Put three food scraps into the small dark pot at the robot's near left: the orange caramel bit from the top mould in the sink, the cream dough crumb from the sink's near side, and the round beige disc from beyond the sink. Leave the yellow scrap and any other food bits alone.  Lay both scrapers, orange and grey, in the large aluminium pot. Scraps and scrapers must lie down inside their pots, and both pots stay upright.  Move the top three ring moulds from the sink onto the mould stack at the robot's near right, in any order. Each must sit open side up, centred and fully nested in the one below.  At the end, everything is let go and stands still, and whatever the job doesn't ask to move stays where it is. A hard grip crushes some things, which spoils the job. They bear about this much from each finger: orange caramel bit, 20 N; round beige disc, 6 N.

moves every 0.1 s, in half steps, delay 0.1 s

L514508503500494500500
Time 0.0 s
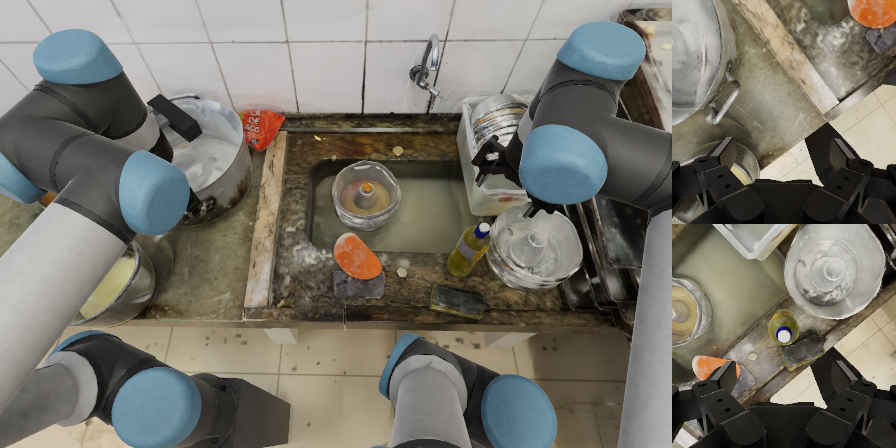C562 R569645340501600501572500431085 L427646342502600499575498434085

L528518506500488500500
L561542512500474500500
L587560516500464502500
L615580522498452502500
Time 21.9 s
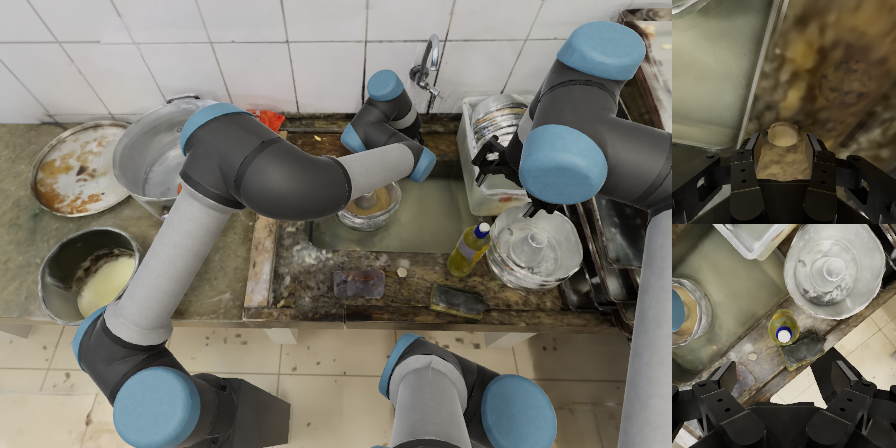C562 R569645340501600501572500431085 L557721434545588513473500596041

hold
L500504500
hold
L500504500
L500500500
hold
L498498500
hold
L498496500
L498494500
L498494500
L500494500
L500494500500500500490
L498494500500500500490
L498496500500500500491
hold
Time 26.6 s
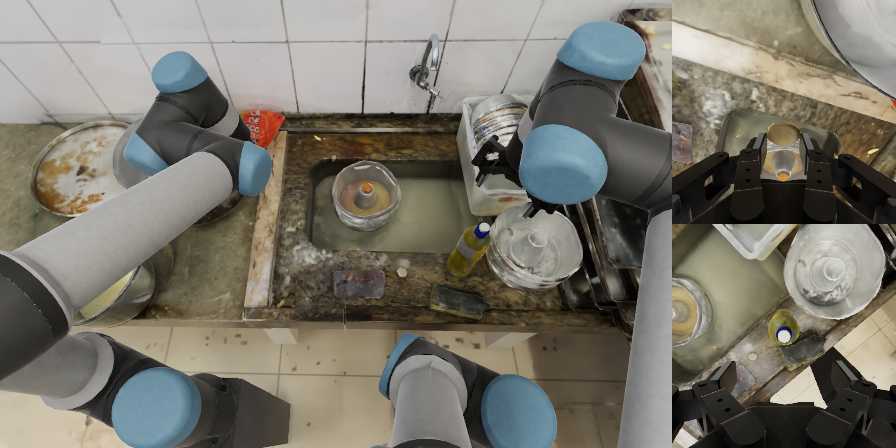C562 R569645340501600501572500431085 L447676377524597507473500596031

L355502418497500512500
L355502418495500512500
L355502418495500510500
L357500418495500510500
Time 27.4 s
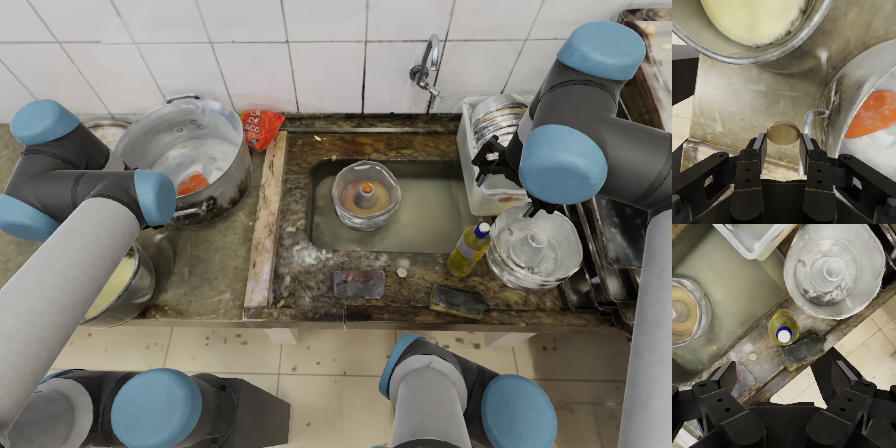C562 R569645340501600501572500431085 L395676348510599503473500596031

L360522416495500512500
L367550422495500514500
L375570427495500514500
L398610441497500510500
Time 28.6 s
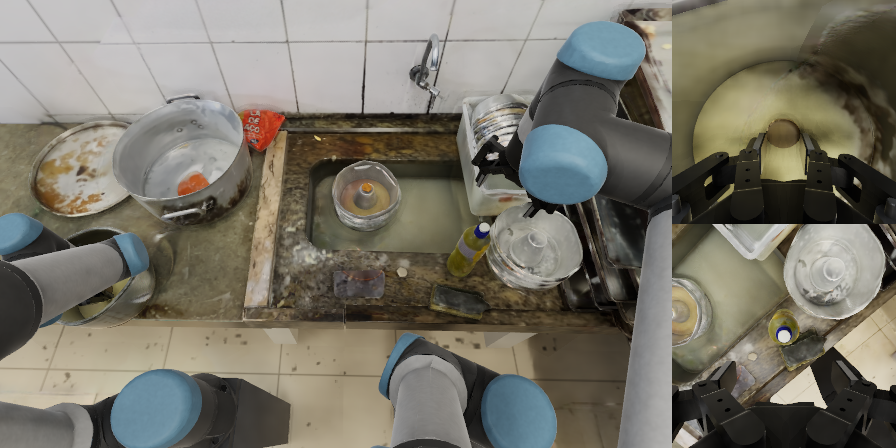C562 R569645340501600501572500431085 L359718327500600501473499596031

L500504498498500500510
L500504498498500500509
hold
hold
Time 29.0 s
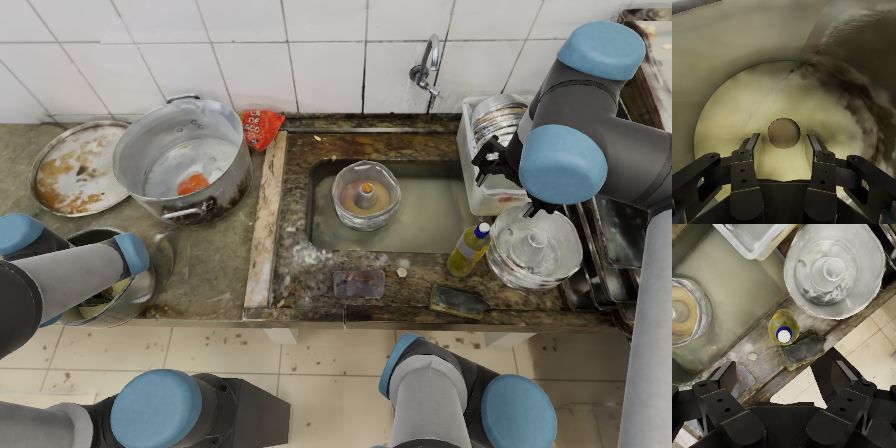C562 R569645340501600501572500431085 L359718326500600500473500596041

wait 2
L500478502
L500456502
L506406502
L512376501
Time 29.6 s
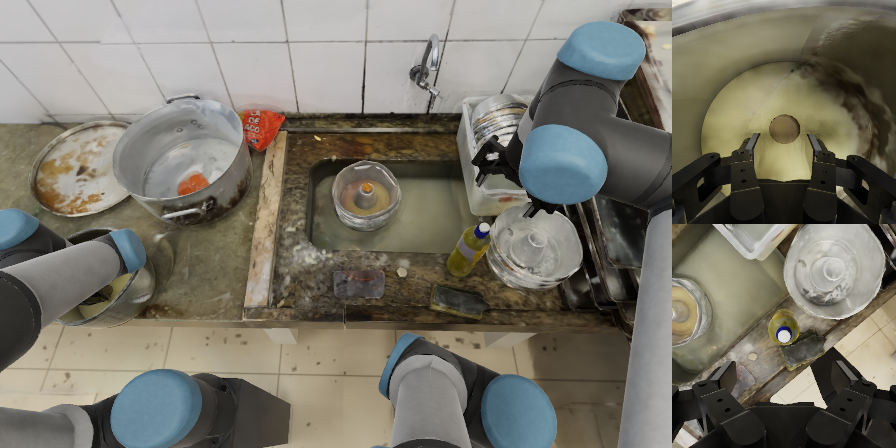C562 R569645340501600501572500431085 L359712326501600499473501596041

L536352503
L556356504
L598382505502504500536
L622408507502506500536
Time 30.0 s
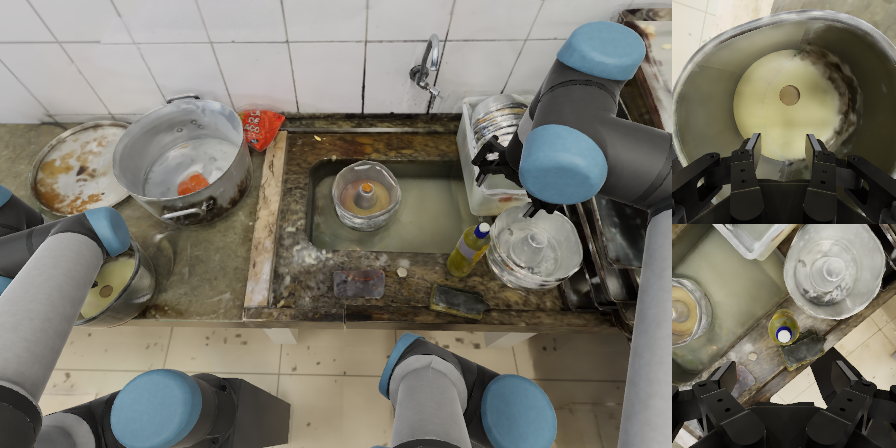C562 R569645340501600501572500431085 L368687326501600499474501596043

L648454506502510500534
L656480505502510500522
L660512501500510500511
L658524501500508500500
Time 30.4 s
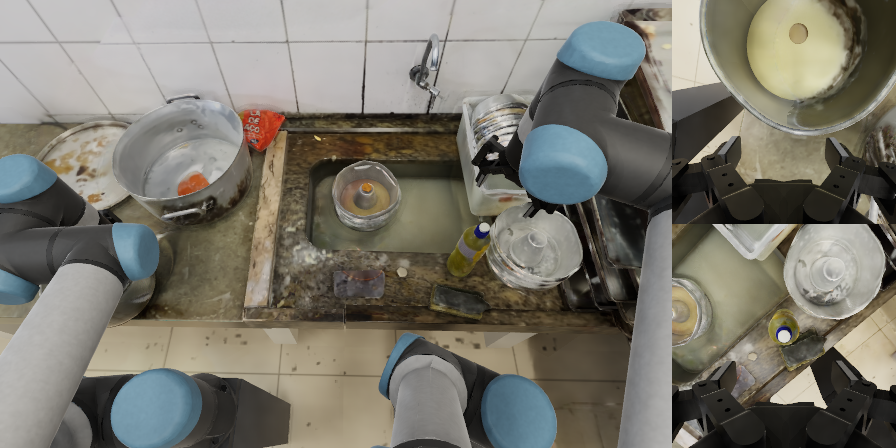C562 R569645340501600501572500431085 L396681328501600500480500598076

L656534501500508500500
L658532503500508500500
L658532503500508500500
L658532503500508500500
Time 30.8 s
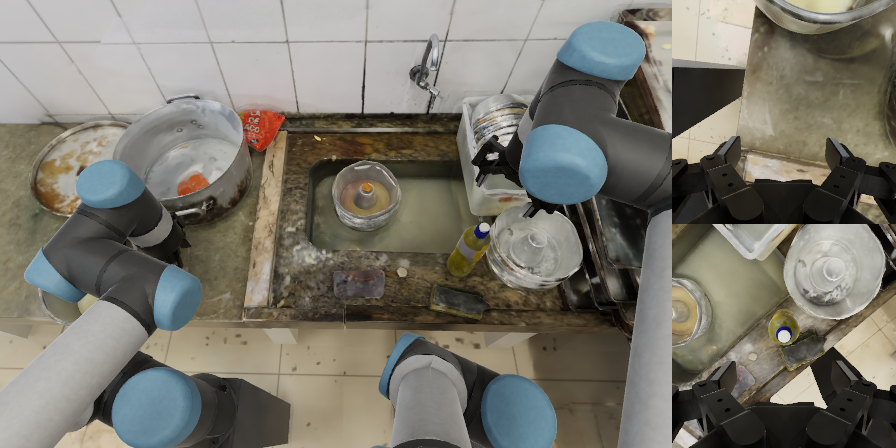C562 R569645340501600501572500431085 L421686328500600500484500599077

L656534501500508500500
L656534501500508500500
L656534501500508500500
L656534503500508500500
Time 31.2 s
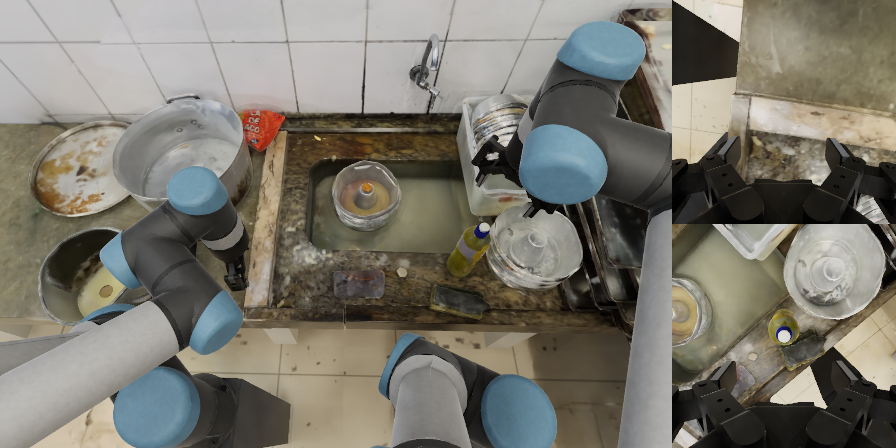C562 R569645340501600501572500431085 L454693329500600500490500599077

L658532503500508500500
L658532503500508500500
L658532503500508500500
L658532505500508500500
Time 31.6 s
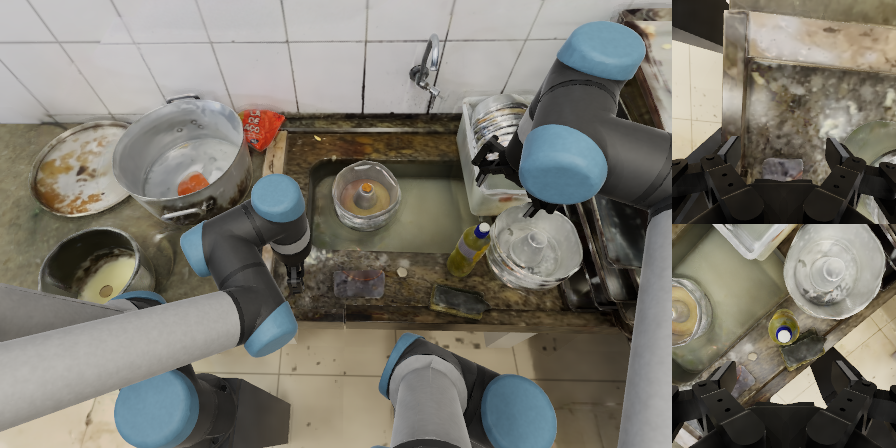C562 R569645340501600501572500431085 L482699329500600500495500600077

L650544505500506500500
L640556504500506498500
L588568502
L546568501
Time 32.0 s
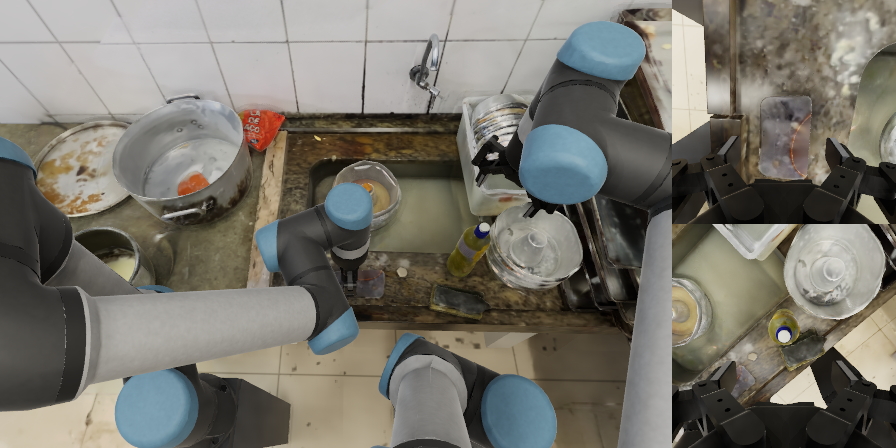C562 R569645340501600501572500431085 L507708330500600500499500600077

L508542501
L504518500
hold
hold
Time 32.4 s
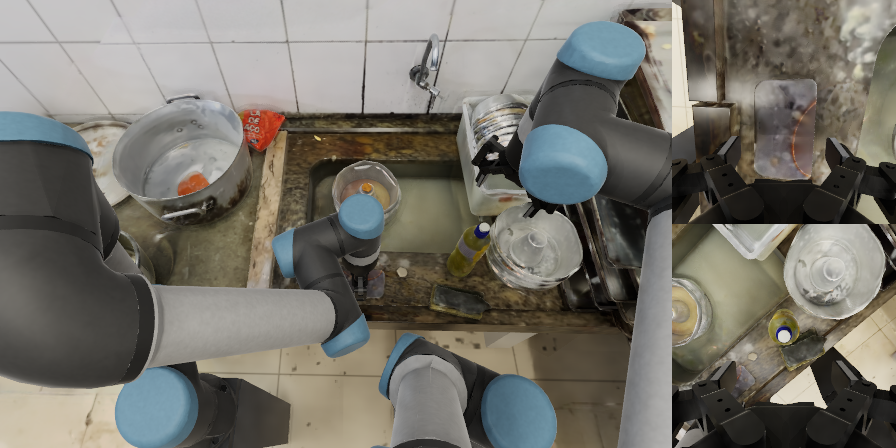C562 R569645340501600501572500431085 L508714330501600500499500600077

L503512512500504500500
L506524527500508500500
L506542527500508500500
L505550514
L502544504
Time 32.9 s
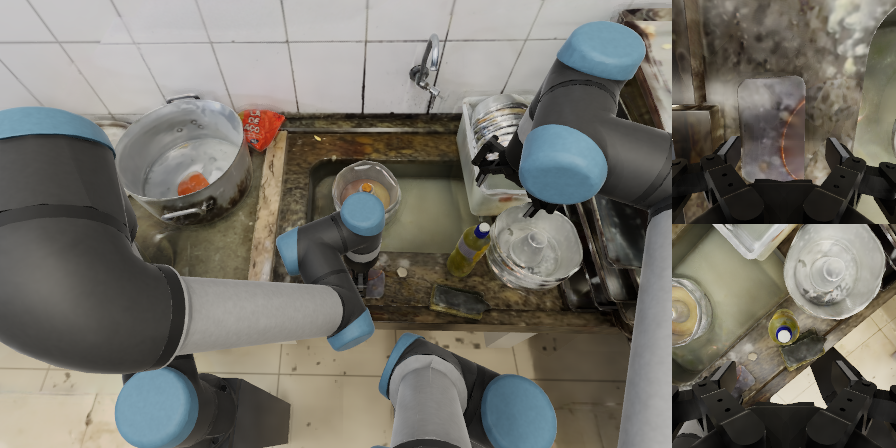C562 R569645340501600501572500431085 L509720334501600500503500600077

L500532502
L498514500
L498506500
hold
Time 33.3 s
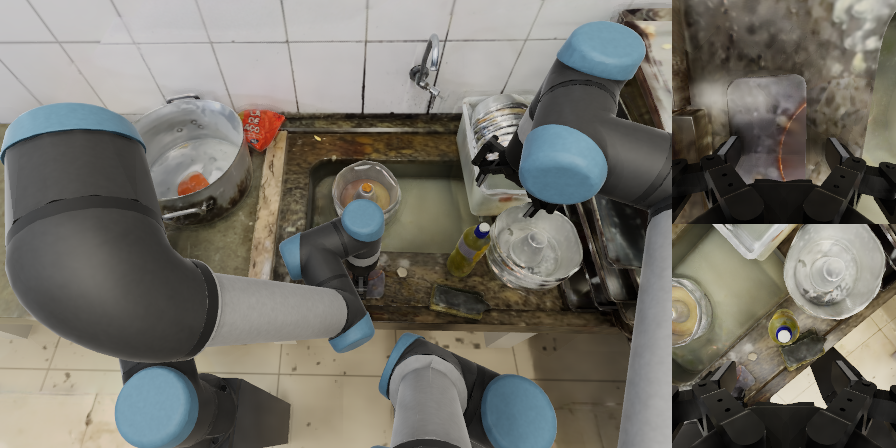C562 R569645340501600501572500431085 L509724334501600500503500600077

hold
L500502500
hold
L500504500
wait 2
L500500500
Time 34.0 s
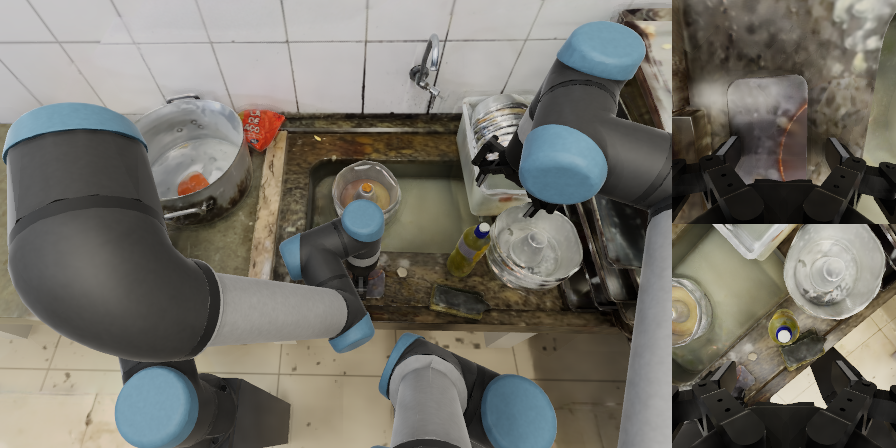C562 R569645340501600501572500431085 L509724334501600500503500600077

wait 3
L500500504
L501502510
L501502514
L501500514
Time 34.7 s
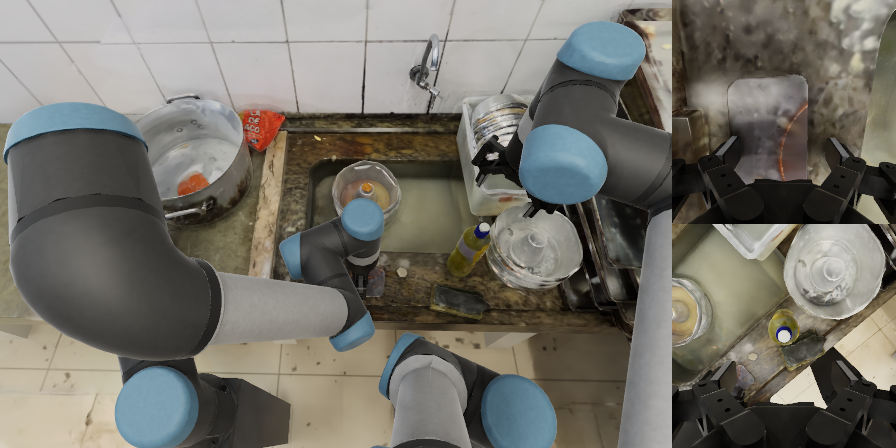C562 R569645340501600501572500431085 L509724335501600500503500600077

L501498514
L501500514
L501500510
L502500504
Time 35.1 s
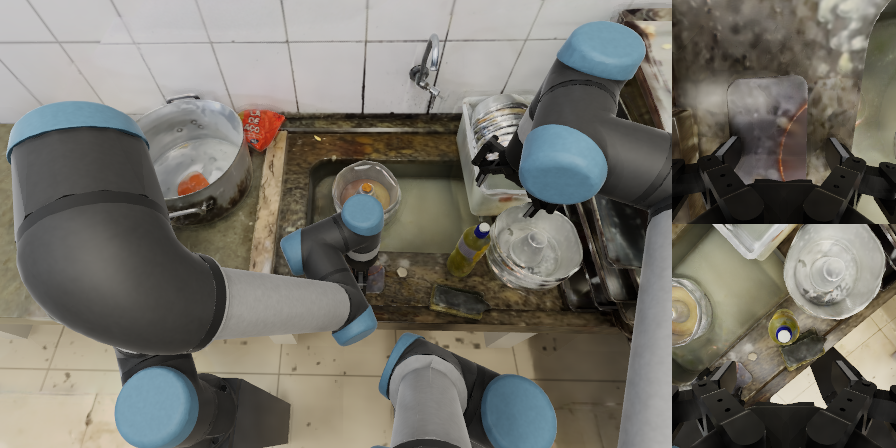C562 R569645340501600501572500431085 L509724337501600500503500600077

L502486500
L502474500
L503454492
L503444482
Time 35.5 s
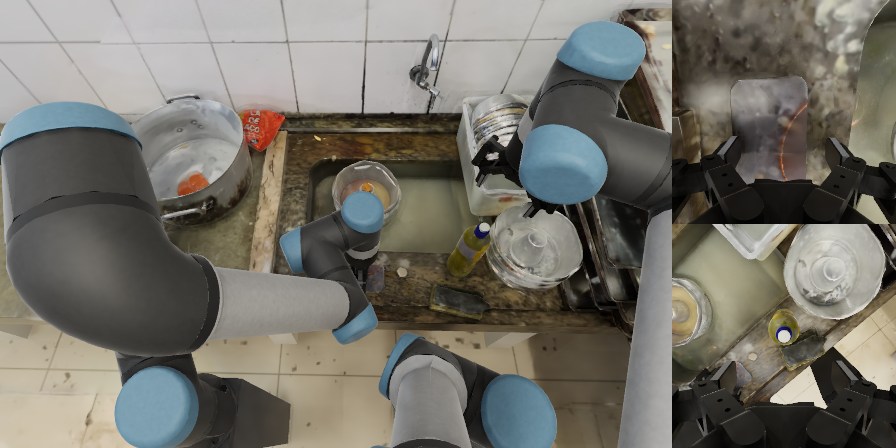C562 R569645340501600501572500431085 L509722337500600499503501600077

L503448480
L503460484
L503480492
L502488496
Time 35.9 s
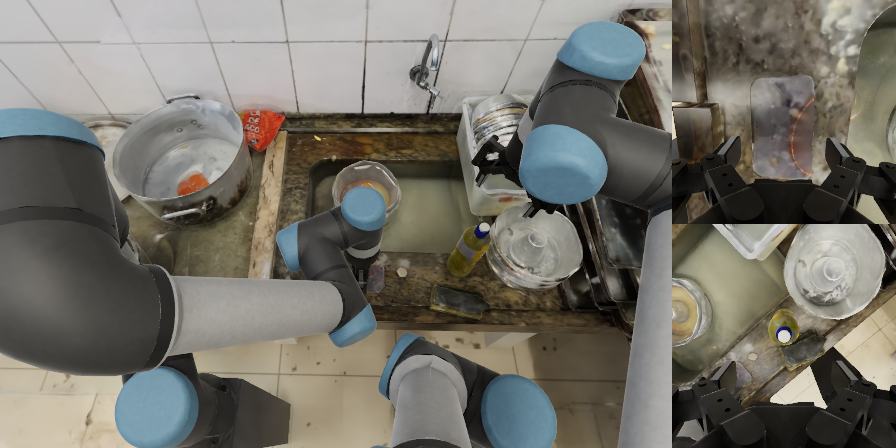C562 R569645340501600501572500431085 L509714334500600499503501600077

L502496500
L502496500
L502496500
L502496500
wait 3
L502516502
L502536502
L500552502
